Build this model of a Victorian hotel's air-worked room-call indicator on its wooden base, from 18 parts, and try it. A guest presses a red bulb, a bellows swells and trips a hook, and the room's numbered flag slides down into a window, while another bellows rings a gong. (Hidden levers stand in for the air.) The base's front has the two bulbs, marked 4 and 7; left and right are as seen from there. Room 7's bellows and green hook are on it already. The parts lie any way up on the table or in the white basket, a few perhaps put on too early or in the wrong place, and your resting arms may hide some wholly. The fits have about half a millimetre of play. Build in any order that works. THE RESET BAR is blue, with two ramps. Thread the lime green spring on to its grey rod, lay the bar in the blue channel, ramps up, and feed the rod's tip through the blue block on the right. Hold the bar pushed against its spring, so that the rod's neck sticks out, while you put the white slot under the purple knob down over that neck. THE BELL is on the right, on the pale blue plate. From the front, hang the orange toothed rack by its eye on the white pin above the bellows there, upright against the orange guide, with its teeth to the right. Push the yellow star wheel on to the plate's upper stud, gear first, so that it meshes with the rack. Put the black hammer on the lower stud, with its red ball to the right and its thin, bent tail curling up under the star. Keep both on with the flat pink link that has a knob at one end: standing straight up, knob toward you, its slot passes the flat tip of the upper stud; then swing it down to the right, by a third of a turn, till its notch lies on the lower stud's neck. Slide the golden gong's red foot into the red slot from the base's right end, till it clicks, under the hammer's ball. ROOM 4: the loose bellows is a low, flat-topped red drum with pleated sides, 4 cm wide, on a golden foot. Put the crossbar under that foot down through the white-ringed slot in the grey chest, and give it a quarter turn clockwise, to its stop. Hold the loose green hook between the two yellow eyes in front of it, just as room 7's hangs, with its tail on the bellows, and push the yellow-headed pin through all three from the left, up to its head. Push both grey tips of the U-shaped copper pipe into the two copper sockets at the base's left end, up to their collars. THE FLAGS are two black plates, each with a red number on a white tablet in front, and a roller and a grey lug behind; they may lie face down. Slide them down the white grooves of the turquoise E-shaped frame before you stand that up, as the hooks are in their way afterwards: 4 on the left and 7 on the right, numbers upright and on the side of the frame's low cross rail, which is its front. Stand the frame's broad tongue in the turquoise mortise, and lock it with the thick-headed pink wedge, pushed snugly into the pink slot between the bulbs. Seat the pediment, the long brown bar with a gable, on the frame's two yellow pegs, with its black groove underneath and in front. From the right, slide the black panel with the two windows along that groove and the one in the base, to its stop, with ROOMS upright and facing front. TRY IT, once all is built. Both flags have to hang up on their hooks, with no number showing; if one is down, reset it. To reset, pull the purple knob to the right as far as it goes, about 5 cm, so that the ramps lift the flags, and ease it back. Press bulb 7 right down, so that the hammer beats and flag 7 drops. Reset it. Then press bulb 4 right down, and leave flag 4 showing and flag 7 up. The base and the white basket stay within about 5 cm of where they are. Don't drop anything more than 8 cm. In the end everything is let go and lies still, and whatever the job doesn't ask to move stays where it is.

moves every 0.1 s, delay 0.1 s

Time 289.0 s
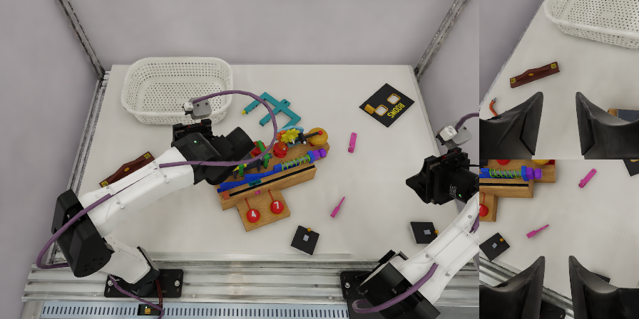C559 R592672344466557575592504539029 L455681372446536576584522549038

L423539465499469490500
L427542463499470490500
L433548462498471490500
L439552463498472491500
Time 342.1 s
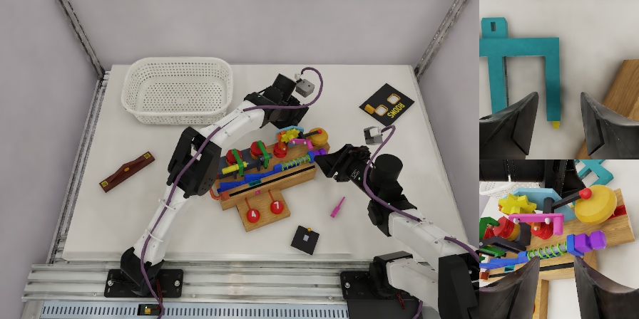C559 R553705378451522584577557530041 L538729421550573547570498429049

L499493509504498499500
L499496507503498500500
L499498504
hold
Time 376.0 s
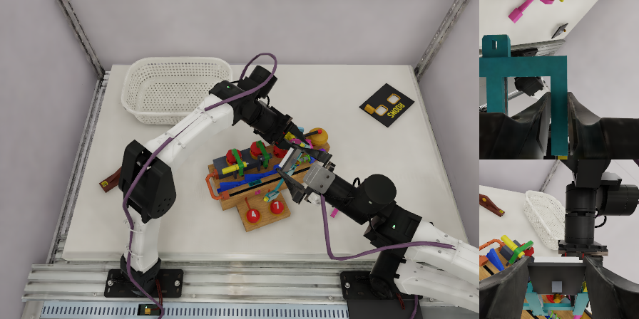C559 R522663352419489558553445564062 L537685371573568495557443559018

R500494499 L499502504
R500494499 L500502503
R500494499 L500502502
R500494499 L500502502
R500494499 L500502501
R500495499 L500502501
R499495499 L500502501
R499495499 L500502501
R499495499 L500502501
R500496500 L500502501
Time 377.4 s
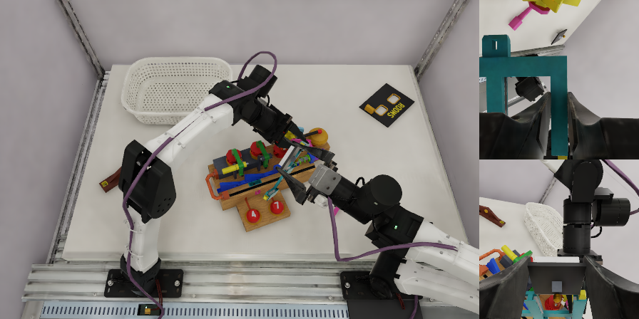C559 R521659350418483554554445564062 L537685373572570499557442558018

R502512506497504496490 L501500496496500499490
R502512506497504496490 L501500496496500499490
R502512506497504496490 L501500496496500499490
R501512505497503497490 L501499496497500499490
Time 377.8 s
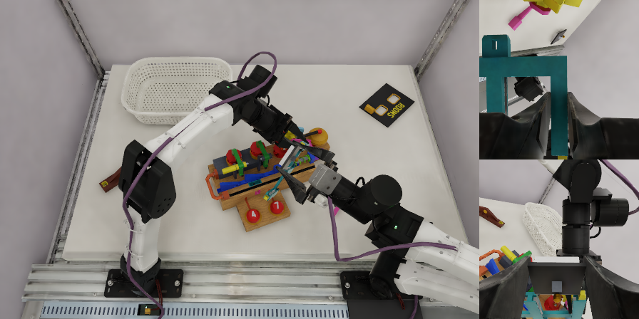C559 R521659351418483555554445564062 L537686373572570499557443559018

R501510504497502497490 L501499496
R501507503498502498490 L501498496
R501505501 L501498497
R500507501498501498490 L500497498
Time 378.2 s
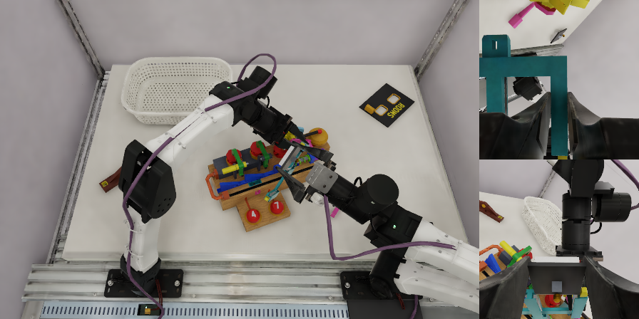C559 R521661351419486557554445564062 L537686372572569498556444561018

R500511502497501496490 L500497499
R500511502497501496490 L500497498
R500511502497501497490 L500497498
R500511502497501497490 L500497498
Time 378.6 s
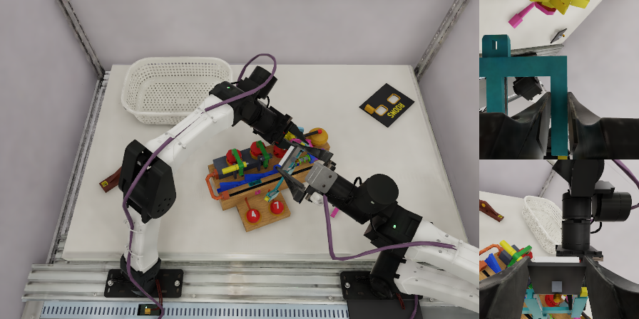C559 R521661351419487557554445564062 L537686372572569498556444561018

R500511502497501497490 L500497499
R500511502497501497490 L500498499
R500511502497501497490 L500498499
R500510501498501497490 L500498499
R500505500
R499500498
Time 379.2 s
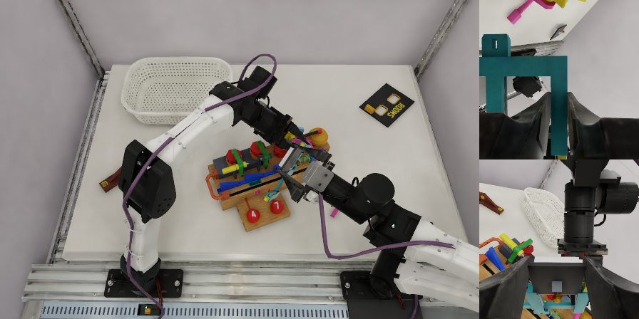C559 R522664353420491560554445564062 L538685371573568496556444560018

R499499498 L499500502
R498499497 L499501502
R498499497 L499501502
R499499497 L499500502
R499499498 L499500502
R499499498 L499500502
R499499498 L499501502
R499499498
R499499498
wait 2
R500499499
R500498499
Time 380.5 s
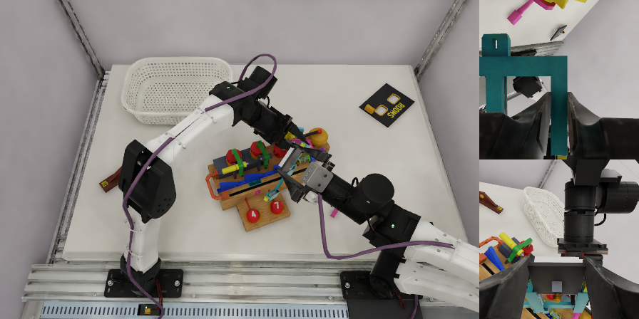C559 R522664353420491560554445564062 L538686372573569496556444560018

R500498499
R499498499
R499498499
R499498499
R498498500
R498498500
R498498500
R498498501
R499498501
R499499502
R500500503
R499501503
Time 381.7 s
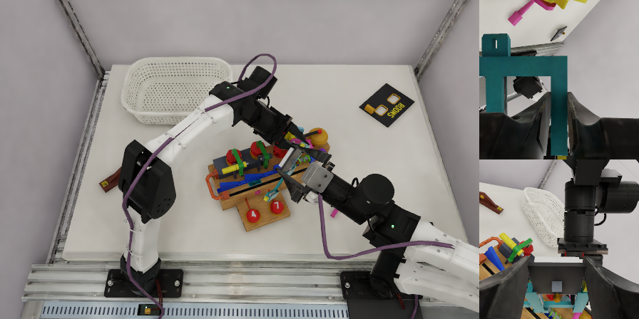C559 R522664352420491559554445564062 L537686372572569497556444560018

R499502502
R500502502
R500502501
R500502501
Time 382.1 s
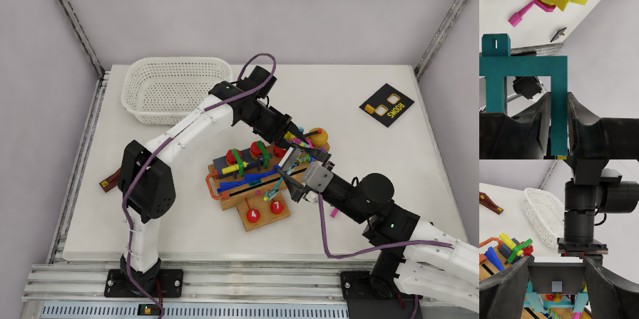C559 R522664353420490559554445564062 L537686372572569497556444561018

R500502501
R500502501
R500502501
R500502501
R500502501
R500502501
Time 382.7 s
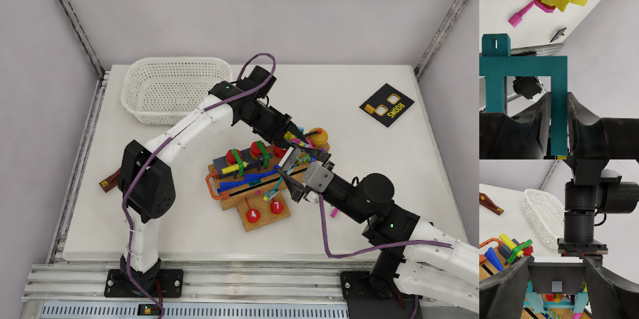C559 R522664353419490558553445564062 L537686372572569498556444561018

R500502501
R500502501
R500502501
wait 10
R501504502
R502507503
R502507503
R503509503
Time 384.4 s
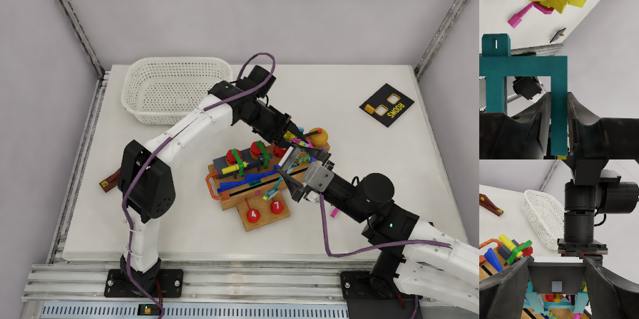C559 R522664353419488558554445564062 L537685373573569498556443560018

R503512504 L501500498
R503512504 L501500498
R504514504499502498490 L501500497
R504516505 L501500497
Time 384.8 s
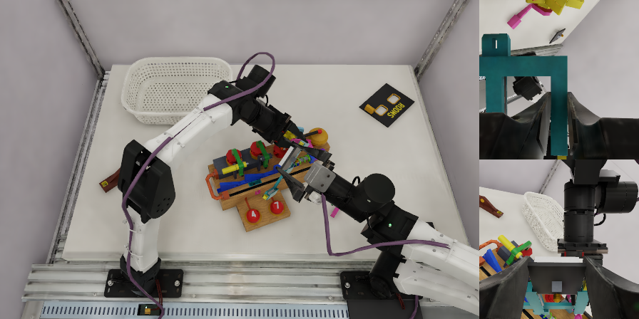C559 R522665354419487557554445564062 L537685373573569498556443560018

R504515505499502498490 L501500497
R505517506499502497490 L501500497
R505518506499502497490 L501500498
R504517505498502497490 L501500498
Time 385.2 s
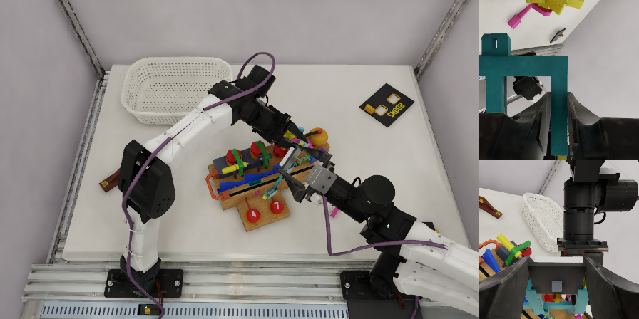C559 R523666354419485556554445563062 L537685373572569498556443560018

R504518505498502497490 L500500498
R504518506498502497490
R504517506498502496490
R503514505498502497490
